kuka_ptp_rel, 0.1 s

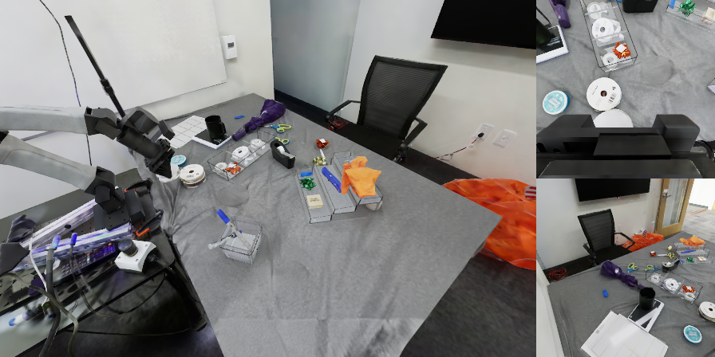R joints -8 55 35 -39 -2 -4, 202 -24 126, 50 -3 -86, -5 -100 0, 33. Camera 192 -728 610, 39 62 -67, 81 -58 -6

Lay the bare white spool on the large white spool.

PTP_REL {A1 0.91, A2 1.95, A3 0.46, A4 1.47, A5 0.05, A6 0.04}
GRIP(29.3)
